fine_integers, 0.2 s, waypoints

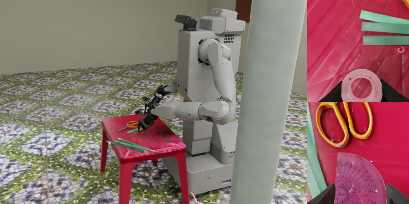R 333 -174 52, 61 9 -78, 8 -100 -5, 57. L 461 70 54, 34 -47 -81, -82 -57 -2, 40. Camera 979 1692 870, -33 -88 -34, -94 35 0
33278,-17356,5191,-28977,-865,-10007,5720,46111,6965,5354,24427,-12811,7970,3999

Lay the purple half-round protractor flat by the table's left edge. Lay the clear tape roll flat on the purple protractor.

34294,-10648,5532,-28484,-2783,-9911,5190,48965,8555,5206,21533,-16193,6906,3425
